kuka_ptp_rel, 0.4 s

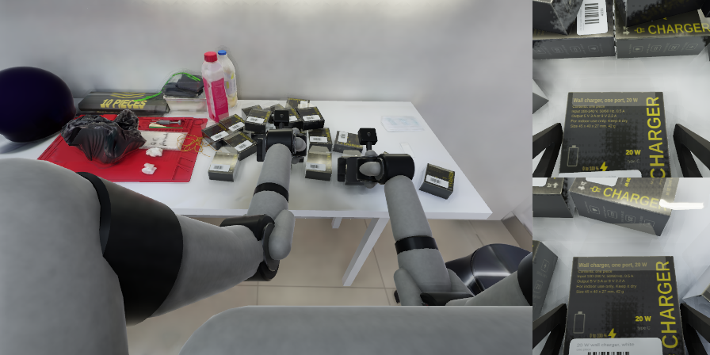R joints 0 3 1 -105 4 58 1, 624 -204 19, 71 -1 -70, -1 -100 0, 90. L joints -14 -27 0 -68 -14 44 11, 693 19 29, 71 -1 -71, -2 -100 0, 89. Torso joints 679. Base. Camera 64 63 562, 70 0 -72, 0 -100 0

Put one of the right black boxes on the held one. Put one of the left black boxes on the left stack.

R: PTP_REL {A1 -2.00, A2 -2.45, A3 -0.41, A4 -5.08, A5 0.26, A6 6.84, A7 3.10}
R: GRIP(89.8)
L: PTP_REL {A1 1.94, A2 3.16, A3 -4.92, A4 -15.41, A5 2.08, A6 11.93, A7 -1.70}
L: GRIP(90.0)
SET_base({forward 0.0, left 0.0, turn_left -0.05})
